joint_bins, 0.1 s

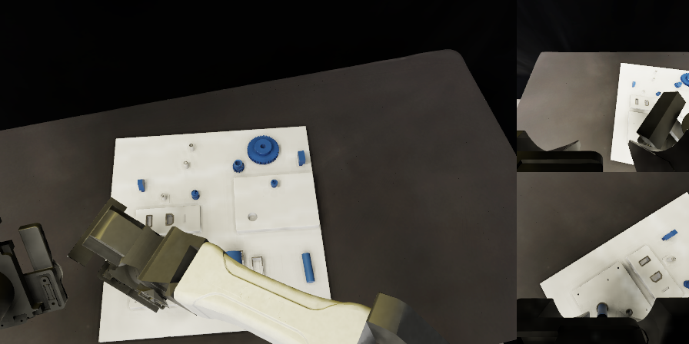R joints 47 124 102 -39 0 0, 340 115 53, 33 35 -88, 73 -68 1, 44. L joints 0 73 71 -42 0 1, 336 252 210, 71 1 -70, -1 -100 -2, 74. Camera 146 -1 754, 44 -11 -89, -25 -97 -1

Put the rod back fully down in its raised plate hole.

128 128 128 128 128 128 151 128 128 128 128 128 128 255
